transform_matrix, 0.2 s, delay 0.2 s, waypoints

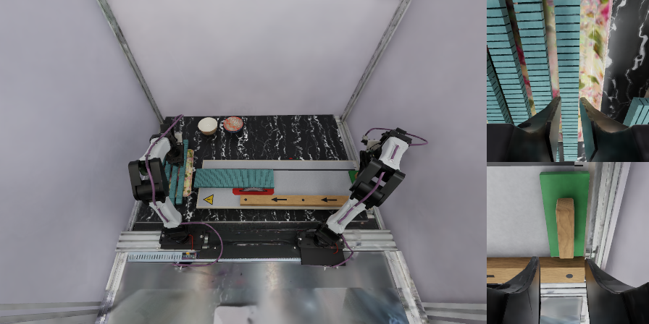R 270 -524 135, 17 0 -99, 2 -100 0, 47. L 346 369 88, 32 4 -95, 9 -100 -1, 22. Camera -219 7 979, 54 3 -84, 3 -100 -2
right matrix: 0.986 0.015 0.166 0.270 0.015 -1.000 0.004 -0.524 0.166 -0.001 -0.986 0.135; gripper: 0.047
left matrix: 0.943 0.090 0.322 0.346 0.082 -0.996 0.037 0.369 0.324 -0.009 -0.946 0.088; gripper: 0.022

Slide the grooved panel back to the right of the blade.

right matrix: 0.986 0.020 0.168 0.269 0.020 -1.000 -0.001 -0.524 0.168 0.004 -0.986 0.134; gripper: 0.048
left matrix: 0.947 0.046 0.319 0.291 0.043 -0.999 0.016 0.324 0.319 -0.001 -0.948 0.079; gripper: 0.000
